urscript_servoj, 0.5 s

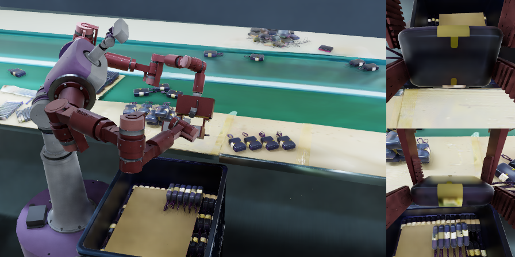R joints 58 41 -23 -110 109 26 -20, 450 -150 138, 27 70 -66, 93 -37 -1, 92. L joints -30 97 -25 -66 -93 79 45, 464 -120 122, -24 -60 -76, -93 37 1, 87. Camera 266 -1612 1173, 11 82 -56, 99 -14 0
servoj([1.0056, 0.7124, -0.4098, -1.9219, 1.8995, 0.4620, -0.3538]) # right
rq_move(0) # right
servoj([-0.5228, 1.6869, -0.4418, -1.1445, -1.6156, 1.3701, 0.7930]) # left
rq_move(14) # left

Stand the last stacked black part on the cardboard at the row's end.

servoj([1.0006, 0.7377, -0.4153, -1.9093, 1.8838, 0.4460, -0.3370]) # right
rq_move(111) # right
servoj([-0.5212, 1.6866, -0.4406, -1.1518, -1.6121, 1.3676, 0.7865]) # left
rq_move(129) # left
